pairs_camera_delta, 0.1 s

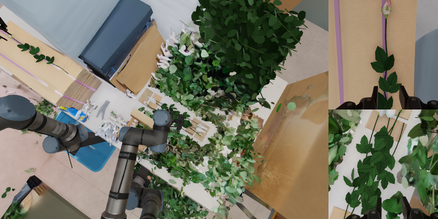R 34 77 960, 15 14 98, -17 98 -11, 31. L -862 -402 805, -2 10 99, 56 -83 10, 34. Camera 1186, 0 -12 -99

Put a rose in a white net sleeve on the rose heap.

R: position x=+0 y=-59 z=+83 rotation rx=+2.3 ry=-3.9 rz=+25.1 grip=+1 | L: position x=+0 y=-1 z=+1 rotation rx=-0.1 ry=+0.0 rz=+0.0 grip=+1
